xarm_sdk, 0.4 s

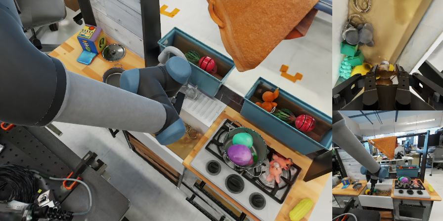R 607 -85 -19, -29 26 -92, -90 -41 17, 37. Camera 358 -390 772, 35 29 -89, 64 -77 0
arm.set_servo_cartesian([607.0, -84.8, -19.2, 169.4, 20.5, -69.2])
arm.set_gripper_position(373)

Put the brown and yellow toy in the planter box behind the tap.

arm.set_servo_cartesian([603.8, -88.6, 7.2, 172.3, 16.8, -69.5])
arm.set_gripper_position(0)
